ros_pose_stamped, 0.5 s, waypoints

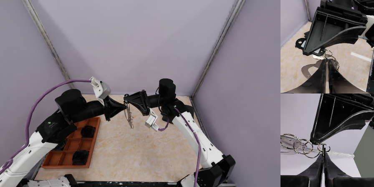R 278 4 465, -27 96 -1, -19 -5 98, 4. L 248 16 457, 44 -89 -6, -90 -44 2, 2. Camera -68 -52 857, 70 -1 -71, 1 -100 2
right_pose: {position: {x: 0.2783, y: 0.0043, z: 0.4651}, orientation: {x: 0.168, y: -0.690, z: -0.704, w: 0.027}}
right_gripper: {position: 0.0041}
left_pose: {position: {x: 0.2483, y: 0.0157, z: 0.4574}, orientation: {x: 0.621, y: -0.379, z: 0.580, w: 0.366}}
left_gripper: {position: 0.0022}

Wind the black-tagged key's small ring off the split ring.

right_pose: {position: {x: 0.2814, y: -0.0020, z: 0.4670}, orientation: {x: 0.172, y: -0.688, z: -0.704, w: 0.028}}
right_gripper: {position: 0.0000}
left_pose: {position: {x: 0.2483, y: 0.0155, z: 0.4575}, orientation: {x: 0.622, y: -0.379, z: 0.578, w: 0.368}}
left_gripper: {position: 0.0000}
